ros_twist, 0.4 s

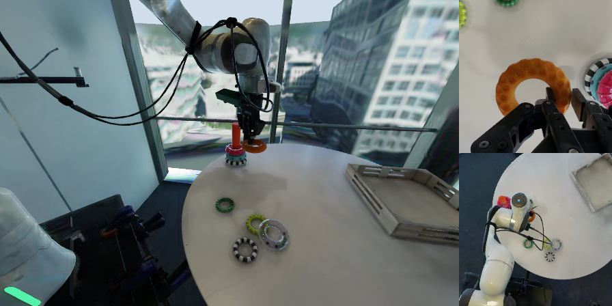R 627 -37 176, 0 2 -100, 16 99 2, 25. Camera 212 -430 424, 56 68 -47, 77 -64 -1

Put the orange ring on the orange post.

twist: {linear: {x: 0.049, y: 0.133, z: 0.080}, angular: {x: 0.00, y: 0.00, z: 0.00}}
gripper: {position: 0.000}
